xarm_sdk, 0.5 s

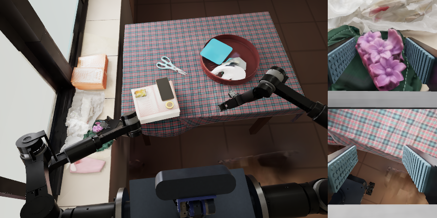R 474 -280 166, 32 11 -94, 34 -94 0, 59. L 482 394 32, 40 66 -64, 85 -52 0, 63. Camera -24 59 1212, 44 -2 -90, -10 -99 -2
right.set_servo_cartesian([474.0, -280.4, 165.6, 179.9, -20.1, 19.8])
right.set_gripper_position(595)
left.set_servo_cartesian([482.2, 394.5, 31.8, -179.7, -50.2, 58.3])
left.set_gripper_position(639)

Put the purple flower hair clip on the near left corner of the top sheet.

right.set_servo_cartesian([474.0, -280.3, 165.5, 179.9, -20.1, 19.8])
right.set_gripper_position(608)
left.set_servo_cartesian([482.6, 392.4, 59.8, -179.8, -50.3, 58.3])
left.set_gripper_position(597)
